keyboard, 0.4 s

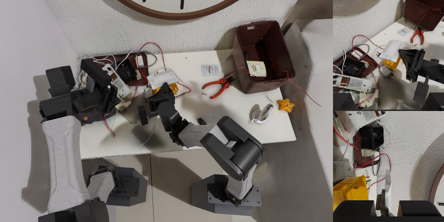R 6 747 417, -33 21 92, -4 -98 21, 6. L -171 637 305, 55 59 59, 74 -1 -68, 39. Camera 855, 1 93 38, 100 -1 0

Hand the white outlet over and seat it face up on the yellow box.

R> f3 x6
